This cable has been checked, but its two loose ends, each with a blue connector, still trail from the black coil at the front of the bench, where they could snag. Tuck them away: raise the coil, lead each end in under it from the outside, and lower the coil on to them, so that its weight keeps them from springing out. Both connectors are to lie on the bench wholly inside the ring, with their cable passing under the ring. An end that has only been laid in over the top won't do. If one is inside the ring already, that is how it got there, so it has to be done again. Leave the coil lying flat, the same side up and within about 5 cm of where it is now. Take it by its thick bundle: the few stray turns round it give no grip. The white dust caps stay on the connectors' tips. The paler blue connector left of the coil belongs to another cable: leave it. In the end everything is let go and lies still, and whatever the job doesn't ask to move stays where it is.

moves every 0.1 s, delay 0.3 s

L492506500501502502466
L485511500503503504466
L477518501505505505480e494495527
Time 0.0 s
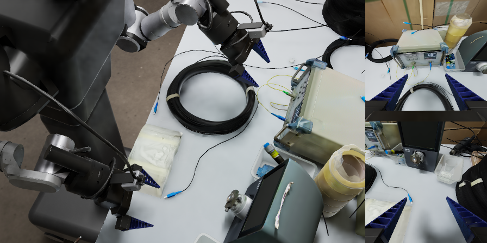C557 R480720325580559489487500401104e362657343 L558691415573558464456499410103e458686458

L472520500506507506500e493493535
L473520501506506506500
L474519499505506506500
L471522500505507506500e491494520
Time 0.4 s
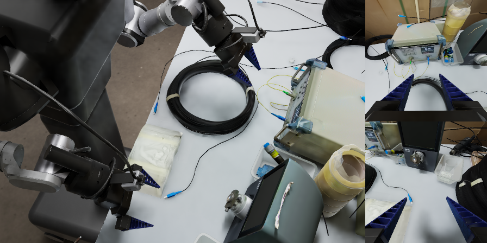C557 R480720325580559489487500401104e362657343 L551697415567564463451501413071e457685464

L473520501505506506500e493493521
L473520501505506506500
L471521499505507507500
L472520500505506507500
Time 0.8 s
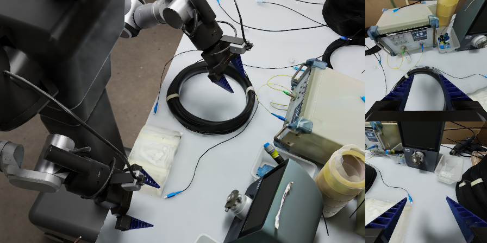C557 R480720325580559489487500401104e362657343 L540705415558572463444503418071e453683471

L473519500505506506500
L471521500506507506500
L473520501505506506500
L473520501505506506500
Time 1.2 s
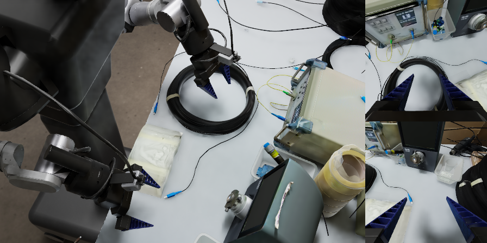C557 R480720325580559489487500401104e362657343 L529714415548580463436503423071e450682475

L471522501506506507500
L472521501505506507500
L475518501505506506500e498496509
L478517501505505505500e500496508
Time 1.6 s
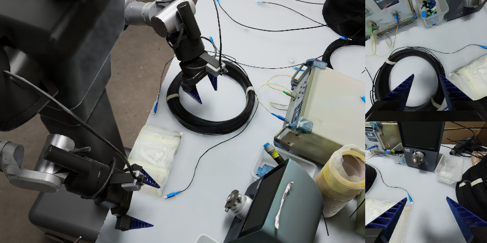C557 R480720325580559489487500401104e362657343 L518722415538586466429503429071e446680477

L481514501504504504500
L484512501503503504500
L487510502502503503500
L493506501
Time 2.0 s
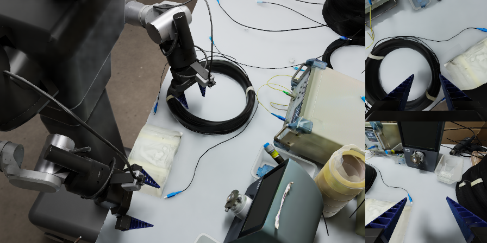C557 R480720325580559489487500401104e362657343 L508729415528591469424502435071e446679479

L494505501501501502500
L494505500
L494505500502501501500
L494505500502502501500e505498505
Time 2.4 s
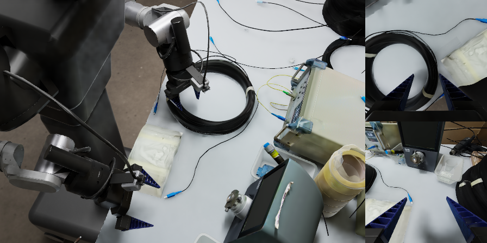C557 R480720325580559489487500401104e362657343 L504732416524592471422501438071e445679480

L494504500e506497506
L495504500501501501500
L495504500501501502500
L497502501
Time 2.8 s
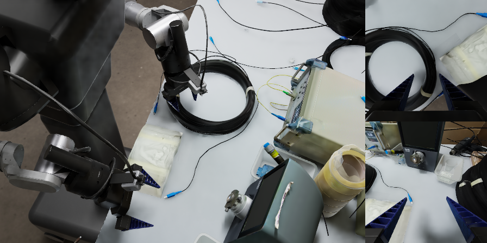C557 R480720325580559489487500401104e362657343 L501734416522593472421501439071e445679480

hold
hold
hold
L496504499
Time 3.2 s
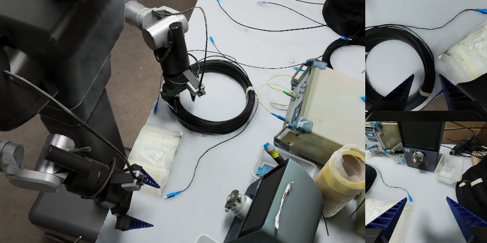C557 R480720325580559489487500401104e362657343 L500735416520594473420500440071e446678481

L492507498
R501501504500498500460 L490514498
R502501508500496501460 L491520498
R504503518500490501460 L494524500
R505504525500486502460 L496525500
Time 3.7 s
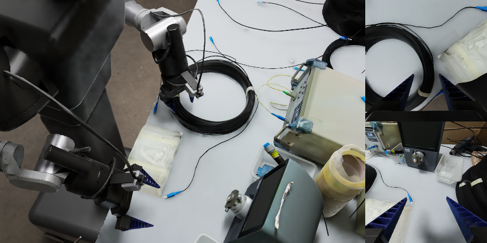C557 R480720326580559489487500401097e363657342 L499737416521594473420500440071e444678481

R506505530499484502470 L498520501
R507505534499482502486 L498514500
R507506535500481503500 L499507500500500500460
R507506534500481503500 L499503500500500500460
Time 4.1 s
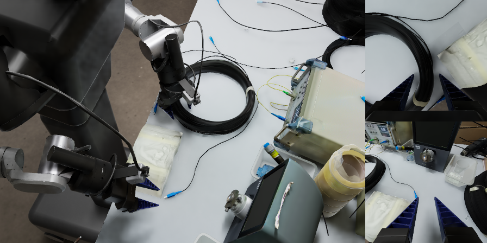C557 R482722334580561501502499400037e364658334 L497746415521594473420500440071e441678481

R507506534499481502500 L499501500500500500460
R507506534499481502500 L499501499500500500462
R507506534500482503500 L500500500500500500469
R507506534500482503500 L500500500500500500469
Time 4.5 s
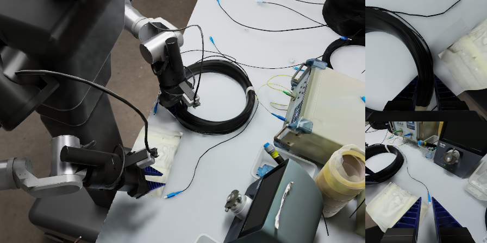C557 R484724348574564522529499404029e371662321 L497748415520594473420500440034e441678481

R507506534499481502500 L500495500498500501469
R507506533499481502500 L500491500497500503490
R504507534499481503500 L503479502495500506490
R501507534499482502500 L506470502493500509490
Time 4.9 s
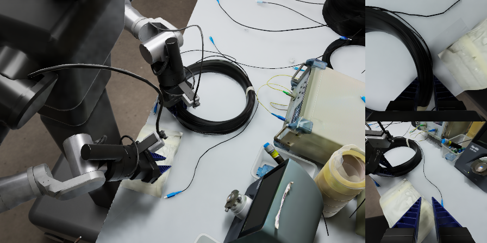C557 R487727363563566541554501416029e384667310 L496748415520594472420499440031e441678481

R501504521500489501500 L508478502496500504490
R497505521500490502500 L510477503495500504490
R493508528499487502500 L508469505492500509490
R494507526500489501500 L511472506494500507490
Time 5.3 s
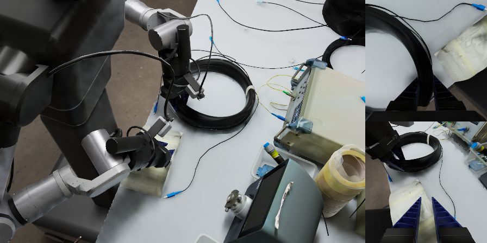C557 R488729376549569554573502432029e400672305 L496741416510593466421487440031e446677484

R492507526500489502500 L512474507495500506490
R489509531499486502500 L512471507493500509490
R491507528500488501500 L513474508494499508490e525486515
R491508527500488502500 L515475509494499507490e525482518
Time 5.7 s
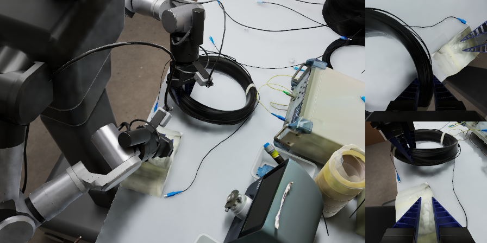C557 R486732386538570561583504444029e408674306 L498730417499590457423472443030e453675487

R489509531499486502500 L516472510493499508490
R491507528499488502500 L515475509494499507490
R490508528500489502500 L516476511494500508490e523481513
R490509530500487502500 L518474512492500510490e527476515
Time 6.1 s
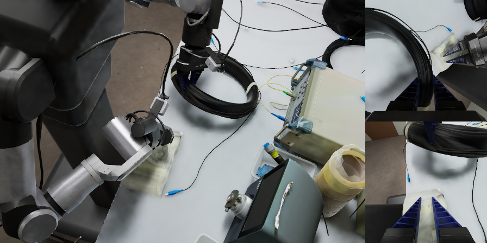C557 R482735398524571566592506461029e417677310 L502719420487584448428456447030e462669493

R490508526499489502500 L518479511494499508490
R493508523499492501500 L518479512494499508490
R492508523500492501500 L518477513493499509490e522480507
R492508520500493501500 L518480512494499508490e521477508
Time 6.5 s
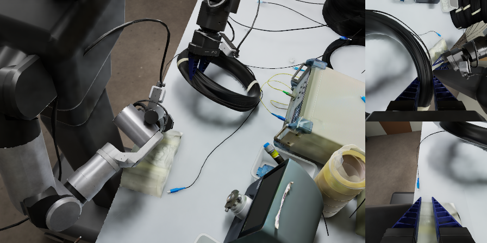C557 R478738410510571569597509477029e426680316 L508709424476576440435441452030e472662497

R496505510499497501500 L511490507498499504490
R496504507 L508492506498500503490
R497504508 L508490506496500504490e512485504
R496504509e505500503 L509490506496500505490e513481505
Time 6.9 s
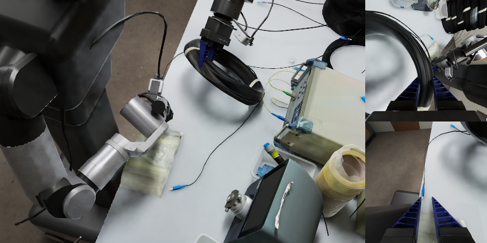C557 R475741419502572570599510487029e431682322 L514701428468567433443430457030e479656498

R497504507e506499501 L507493506498500504490
R498503504500499499500 L506493504499500503490
R499503503 L505494503499500502490
R499502504 L504494503498500501490e507487504
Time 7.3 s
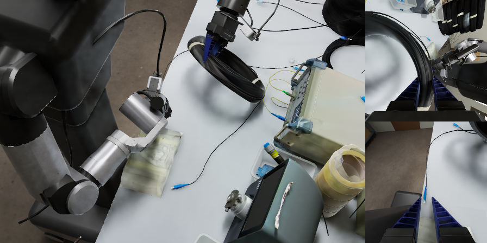C557 R474742422502572569599510487029e432682324 L517698431464562430447425461030e484651499

R499502504 L504495503498500501490e507484505
R498502504 L504496503499500502490
R498502504 L504495502
R498501503e507498499 L503496502499500501490
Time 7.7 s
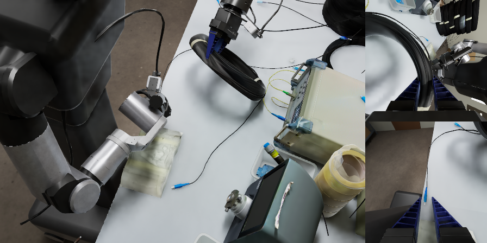C557 R473743423502572569599509488029e433682324 L518696432462559429449423462030e486648499

Re507498498 L502497500e504492501
L501498499e503492502
hold
L500498500
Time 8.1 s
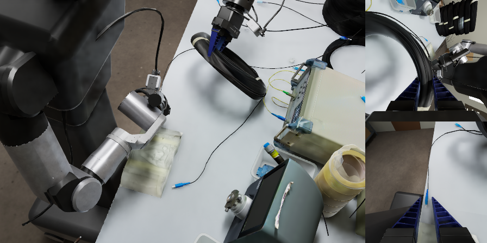C557 R473743425502572570599510487029e434682325 L520695433462558428451421463030e488646499

L500498500
L500498500
hold
hold
hold
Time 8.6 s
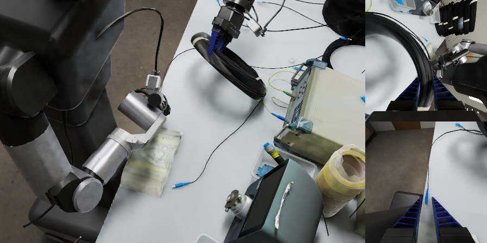C557 R473743425502572569599509488029e434682324 L520695433462558428451421463030e488645500

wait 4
R500503499
R499505499500502499500
R499506498499504499500
R497503500
R498502501501502500500
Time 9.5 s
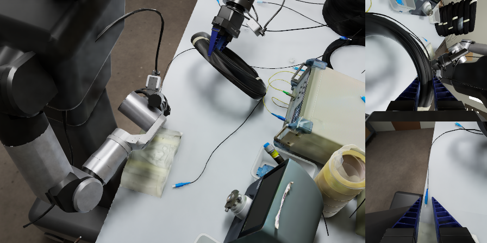C557 R473744425503572569599509487029e434682324 L520695433461558428451421463030e488645500

R499503500501502499500
R498506499500502499500
R498504500
R498504500e504499498
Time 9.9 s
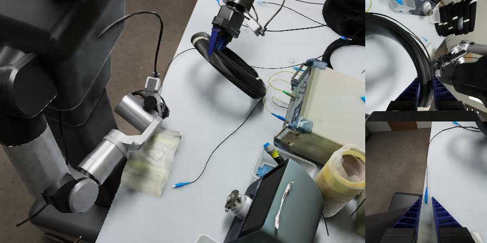C557 R473746424506572569598508483029e432682324 L520695433461558428451421463030e488645500

R499504500e506498498
R500504499
R500503500
R500503500
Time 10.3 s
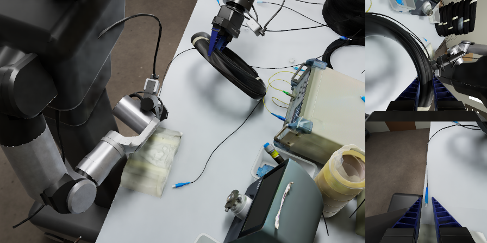C557 R472748424508572569598508481029e431682324 L520695433461558428451421463030e488645500

R500503501
R500503501
R500503501
R500503502
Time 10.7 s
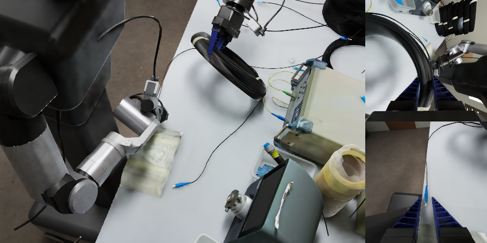C557 R472749424508572569598508481029e431682324 L520695433461558428451421463030e488645500

R499504501
R500500500
R500500500
hold
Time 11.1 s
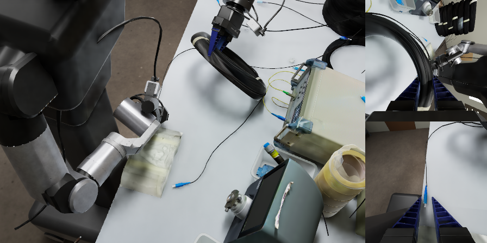C557 R472750424508571569598507481029e431682324 L520695433461558428451421463030e488645500

hold
R500501500500500500471
R500501500500500500471
R500500500500500500486
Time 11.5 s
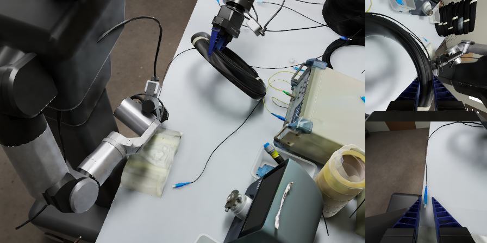C557 R472750424508572569598508481029e432682324 L520695433461558428451421463030e488645500

R500500500501500500494
R500500500501500500494
R500500500500500500494
R500495500
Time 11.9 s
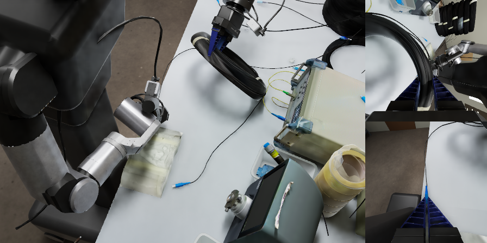C557 R472750424507572569598508482006e432682324 L520695433461558428451421463030e488645500

R500491500
R501486501
R501484500
R502489500
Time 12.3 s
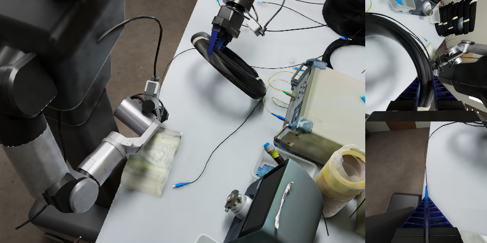C557 R472749424507572569598508482006e432682324 L520695433461558428451421463030e488645500

R502495501
hold
hold
hold
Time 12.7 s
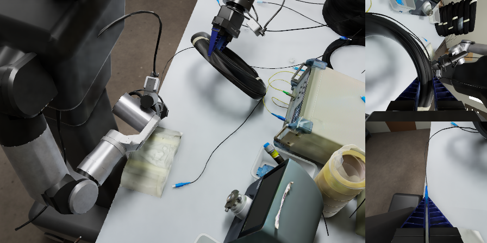C557 R472745424507572569598508482006e432682323 L520695433461558428451421463030e488645500

R507499502500499497494
R513499503500498494494
R524499506500497490494
R532500508499495486494
R523500506499496490494
R522501506499496491494
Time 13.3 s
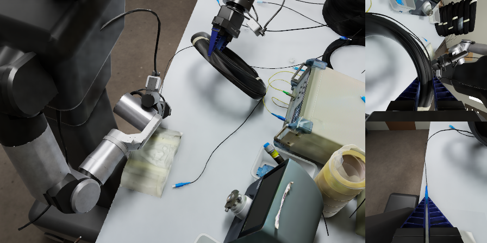C557 R476745425510571569599502483007e434682324 L520695433461558428451421463030e488645500

R530500508500495488494
R525500506500496490494
R524501505499496490494
R530500508499495487494e521493506
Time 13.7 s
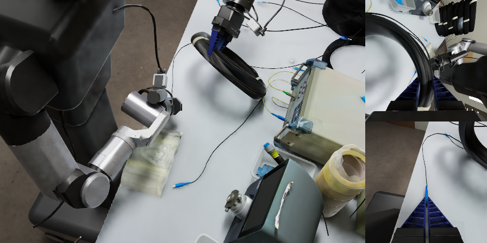C557 R488744428518570569598485490007e439681327 L520695433461558428451421463030e488645500

R525500506499497490494e519493504
R524501506499496490494
R530500508499495487494
R525500505499496490494
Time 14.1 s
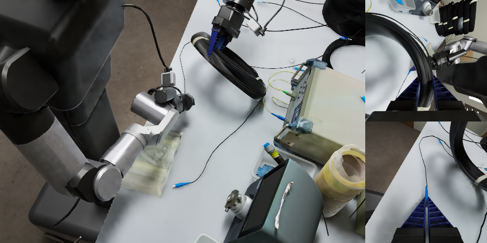C557 R499744430525567570595469496007e446679329 L520695433461558428451421463030e488645500

R523503505499496491494
R528504507499496489494
R523506505499498493494
R515509503e519489509
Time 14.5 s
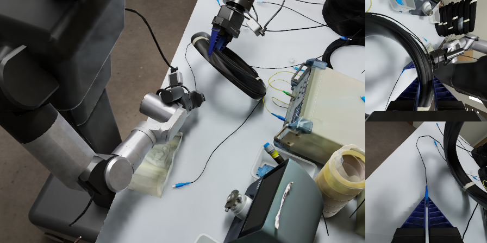C557 R510744433531563571589454502007e452677332 L520695433461558428451421463030e488645500

R509508502e517489506
R506506501
R502504500500499499514
R501501500500499499514
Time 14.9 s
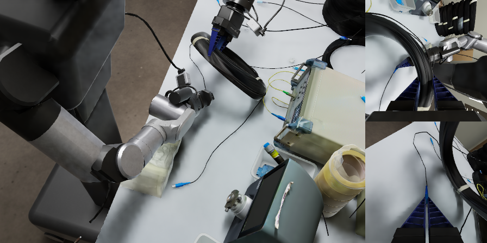C557 R519746435534561572585448504007e458674336 L520695433461558428451421463030e488645500

R500501500500500500510
hold
hold
hold
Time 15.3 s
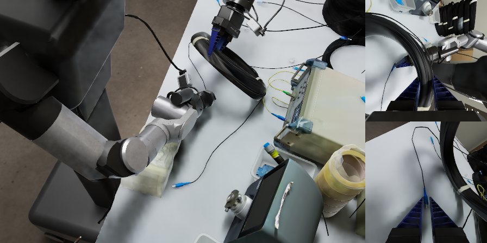C557 R520747435534561572585447505018e460672337 L520695433461558428451421463030e488645500

hold
R498497498
R497493495
R495488488499501501500
